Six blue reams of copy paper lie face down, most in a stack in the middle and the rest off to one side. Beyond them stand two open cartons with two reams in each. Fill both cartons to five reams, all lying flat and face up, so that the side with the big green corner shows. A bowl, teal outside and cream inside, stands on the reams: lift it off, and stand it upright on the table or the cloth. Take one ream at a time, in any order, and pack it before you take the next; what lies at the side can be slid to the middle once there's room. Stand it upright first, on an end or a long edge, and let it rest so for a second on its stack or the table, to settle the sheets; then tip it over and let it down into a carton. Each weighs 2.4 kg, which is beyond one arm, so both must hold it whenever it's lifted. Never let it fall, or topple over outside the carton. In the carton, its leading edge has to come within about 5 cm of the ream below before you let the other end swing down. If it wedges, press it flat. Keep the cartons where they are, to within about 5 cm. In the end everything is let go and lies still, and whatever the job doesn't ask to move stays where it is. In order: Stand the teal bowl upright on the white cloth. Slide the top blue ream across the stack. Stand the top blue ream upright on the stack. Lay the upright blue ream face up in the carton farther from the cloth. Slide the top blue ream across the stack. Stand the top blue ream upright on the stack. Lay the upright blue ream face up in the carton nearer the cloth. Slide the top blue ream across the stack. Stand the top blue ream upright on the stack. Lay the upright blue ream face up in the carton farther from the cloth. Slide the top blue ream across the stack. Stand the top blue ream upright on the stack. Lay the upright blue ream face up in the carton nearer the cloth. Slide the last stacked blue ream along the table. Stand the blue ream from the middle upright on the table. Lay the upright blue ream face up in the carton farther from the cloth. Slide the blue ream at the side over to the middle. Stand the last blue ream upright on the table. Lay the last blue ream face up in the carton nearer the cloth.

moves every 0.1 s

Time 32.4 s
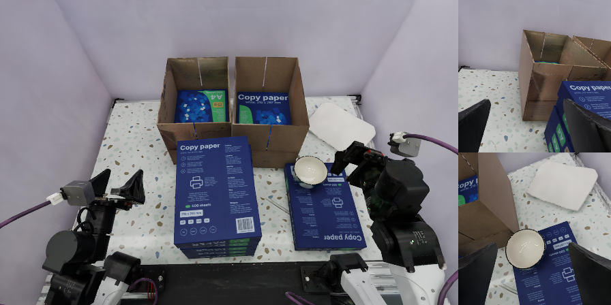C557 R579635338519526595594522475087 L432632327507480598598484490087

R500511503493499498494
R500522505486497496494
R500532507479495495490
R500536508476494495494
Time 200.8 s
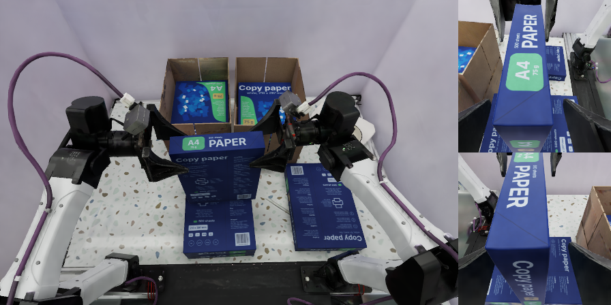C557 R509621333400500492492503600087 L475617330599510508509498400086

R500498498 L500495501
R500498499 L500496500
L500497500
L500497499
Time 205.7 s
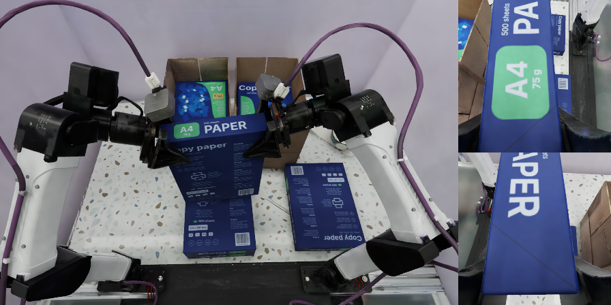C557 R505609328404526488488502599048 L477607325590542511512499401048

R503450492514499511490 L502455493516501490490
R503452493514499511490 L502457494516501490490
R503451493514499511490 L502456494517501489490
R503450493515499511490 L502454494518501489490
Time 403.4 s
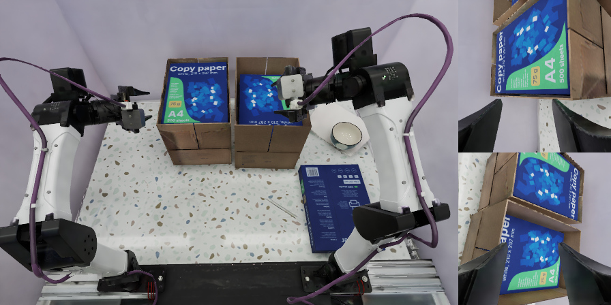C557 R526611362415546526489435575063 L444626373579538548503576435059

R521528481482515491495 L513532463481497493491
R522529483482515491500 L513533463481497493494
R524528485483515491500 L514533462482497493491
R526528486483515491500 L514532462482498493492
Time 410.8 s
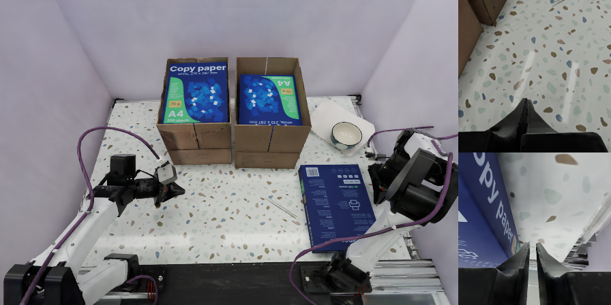C557 R621702331490598483599510501011 L462679333586543528531500405000

R476503496493502502500
R477501494495504504500
R479498493496505506500
R475497493496506509500
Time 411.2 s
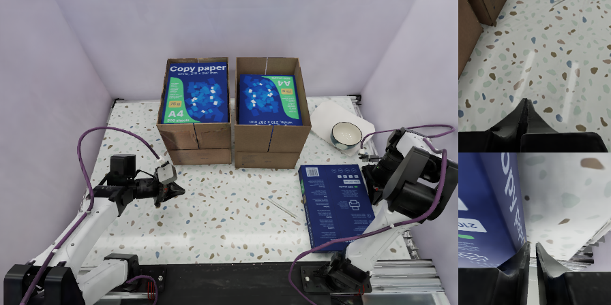C557 R618703330490597479599510502010 L462679333586543528531500405000

R470496492496506511500
R461495491495507516500
R451493491493508522500
R445492491493509526500
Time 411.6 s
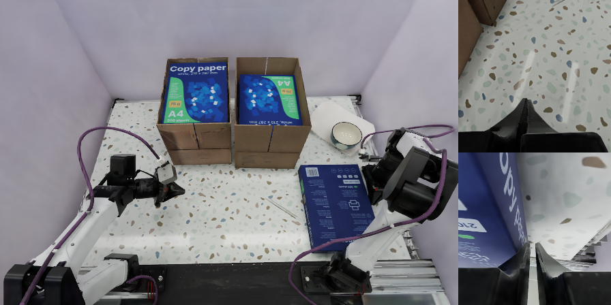C557 R617703330488597479599512500009 L462679333586543528531500405000

R440492492492510529500
R439491493490510529500
R440490496489510527500
R441488498488509524500
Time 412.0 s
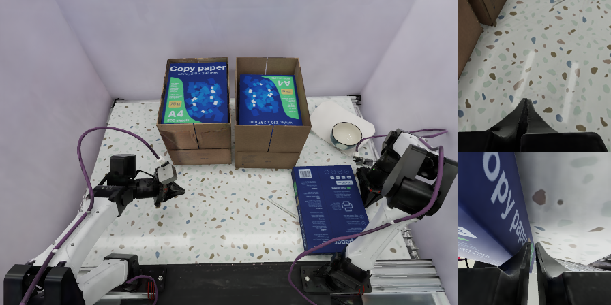C557 R610704328475593473597525496009 L462679333586543528531500405000

R442486501489510522500
R443485502489510518500
R444485503489511516500
R445484503490511514500
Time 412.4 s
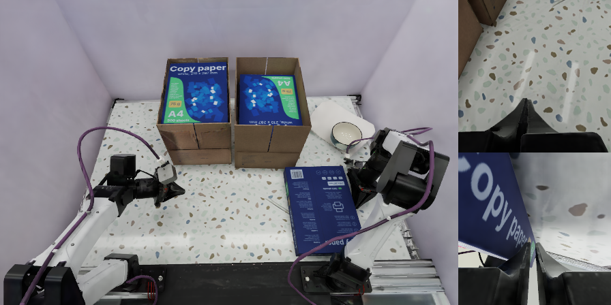C557 R602704328470589465595529494009 L462679333586543528531500405000

R446485503491511513500
R447485503493511513500
R447486501494512513500
R446487499496512514500
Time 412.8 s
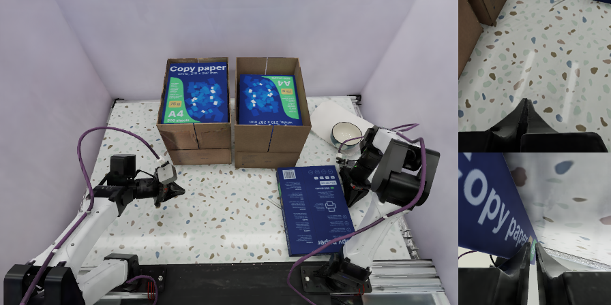C557 R596704328470587462595529493009 L462679333586543528531500405000

R445487499499512513500
R445486500503511512500
R447485504508510511500
R449485506510510510500
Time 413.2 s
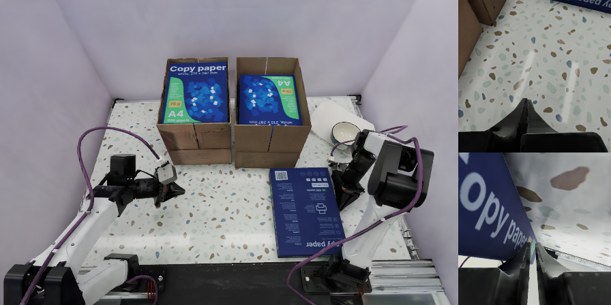C557 R588704326468587463595531492009 L462679333586543528531500405000

R451485508512510510500
R452486509512510510500
R451487509512510511500
R451488509512510512500
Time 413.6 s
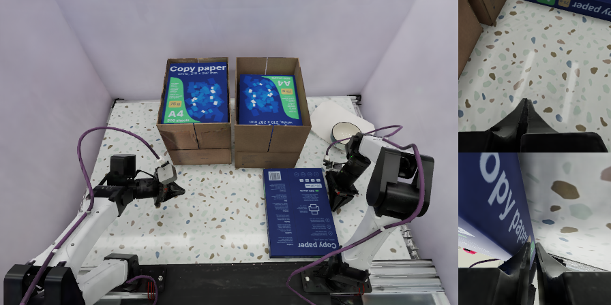C557 R582703325469591471595531495009 L462679333586543528531500405000

R450489510512509513500
R449489510513509513500
R449489511513509514500
R449489512511508514500
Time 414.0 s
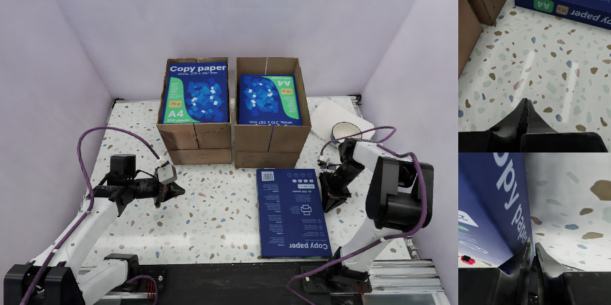C557 R575703324469593479595531498009 L462679333586543528531500405000

R450488513508508514500
R458489513506508514500
R465489512505508513500
R481491512506507510500
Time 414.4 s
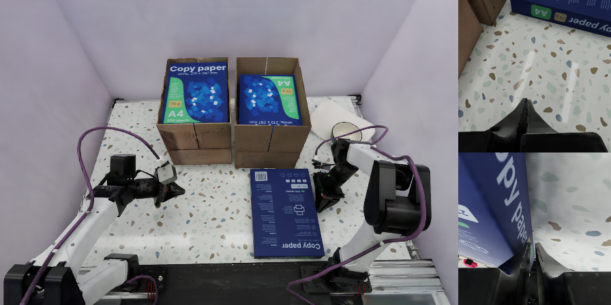C557 R570703325468593481595532498009 L462679333586543528531500405000

R492493512507506507500
R494493512508505507500
R500494512507505505500
R503495513506504504500
R506495513506503502500
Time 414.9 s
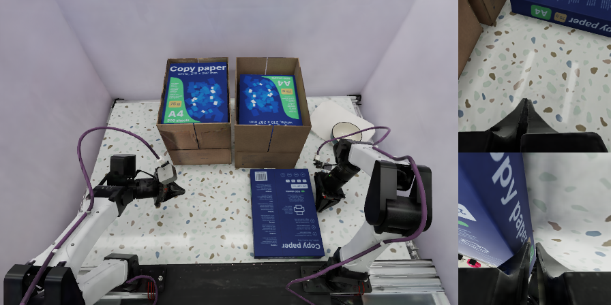C557 R571703325466592482594534496010 L462679333586543528531500405000

R509496513505502500500
R510497513505501499500
R512497513504500499500
R513497513503500498500
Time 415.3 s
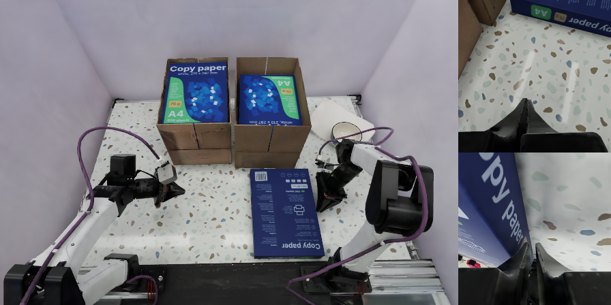C557 R572703325466592483594534496010 L462679333586543528531500405000

R515498513503500497500
R512497511503500497500
R509496510503501498500
R507496510503501499500
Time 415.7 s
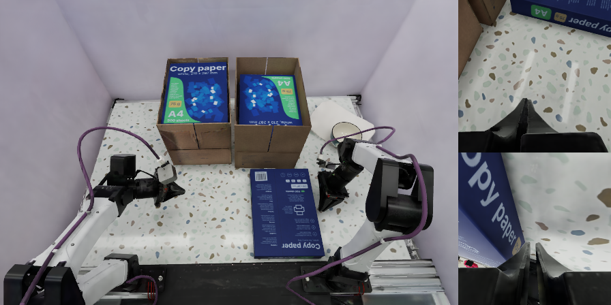C557 R574704326468593483595532496010 L462679333586543528531500405000

R506496510503501499500
R505496510503501499500
R505496510503501499500
R504496509503501499500
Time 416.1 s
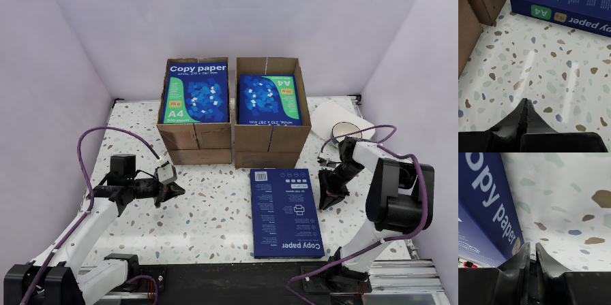C557 R575703328468593484595532497010 L462679333586543528531500405000

R503498506
R501499502
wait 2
R493500496506500500500
R486500491512500500500
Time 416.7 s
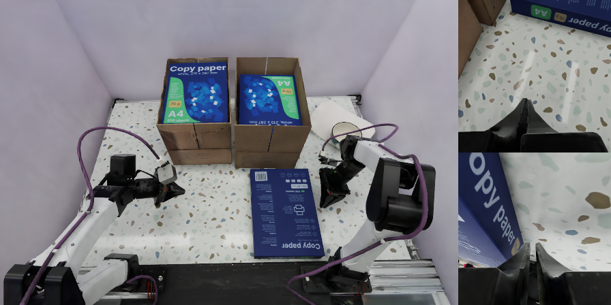C557 R575703328468594486595531497010 L462679333586543528531500405000

R481500491511500501500
R478497495509501503500
R478497505506502505500
R477501503502503508500
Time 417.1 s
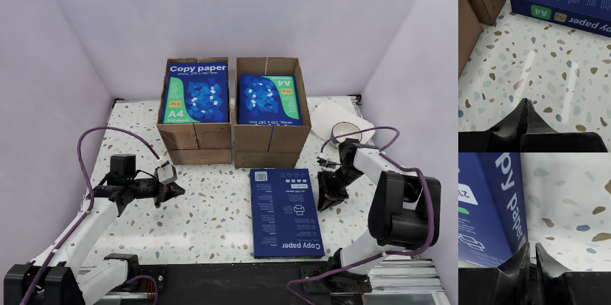C557 R572702326468595493595532500010 L462679333586543528531500405000

R478500499501503509500
R478499498500503509500
R473499498499502509500
R468499497498502508500
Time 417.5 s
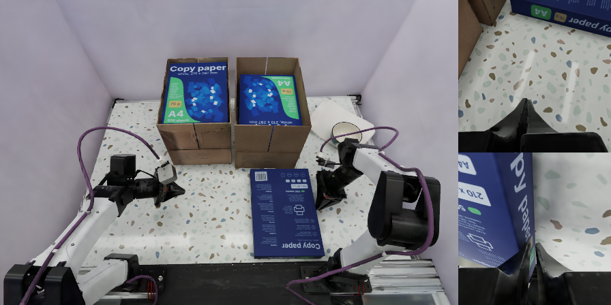C557 R570701326465594493594535499010 L462679333586543528531500405000

R462500498497502507500
R457499499496502508500
R453498499498503511500
R452498499500504514500
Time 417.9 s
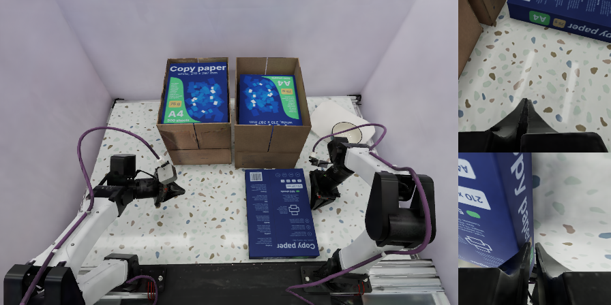C557 R565702327468594491595532501009 L462679333586543528531500405000

R453498499503505516500
R451497499506504519500
R449495499507503517500
R447492501507502515500
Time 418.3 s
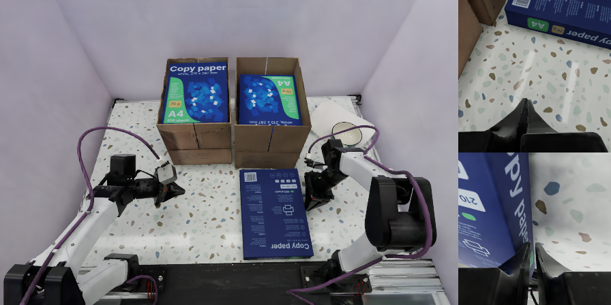C557 R560703326466594495594534501009 L462679333586543528531500405000

R446492502506502513500
R447492503506502511500
R450492502506503510500
R452492502506503509500
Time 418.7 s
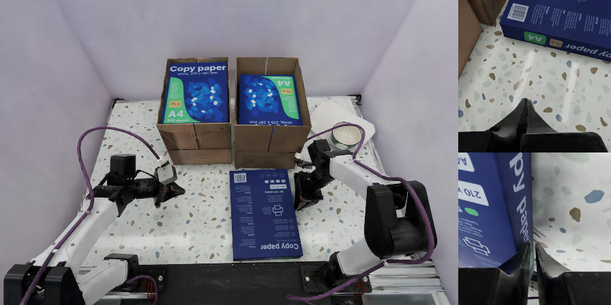C557 R552702326466594499594534504009 L462679333586543528531500405000

R455492502507503510500
R456493503507503511500
R456493503507503512500
R455493504507502513500
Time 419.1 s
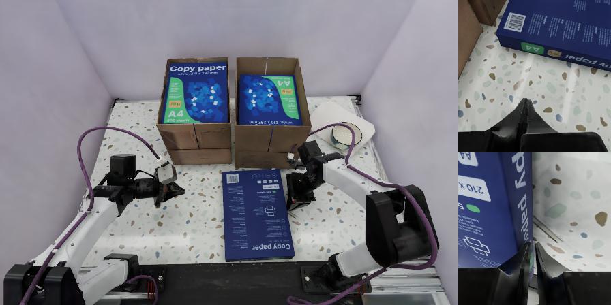C557 R545702326467594503594533505009 L462679333586543528531500405000

R454493505506502512500
R453492506504502511500
R453492507503502511500
R453491508503502510500
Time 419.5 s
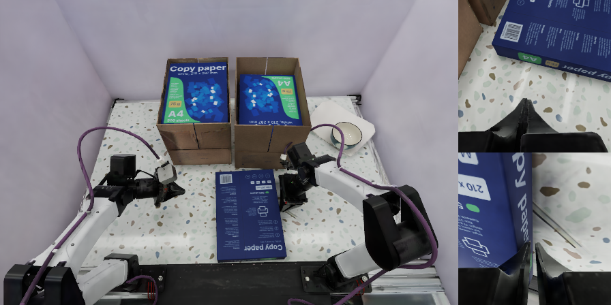C557 R539702325468595504595532505009 L462679333586543528531500405000

R452491509503502511500
R451490511504501512500
R450489512505501514500
R449488513506501515500
